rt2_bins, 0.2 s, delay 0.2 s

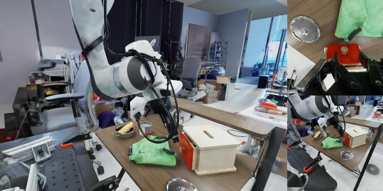R 617 -42 115, 35 -15 -93, 41 91 1, 50. Camera 284 -402 387, 48 84 -24, 87 -50 0

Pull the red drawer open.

0 133 125 113 128 128 128 102
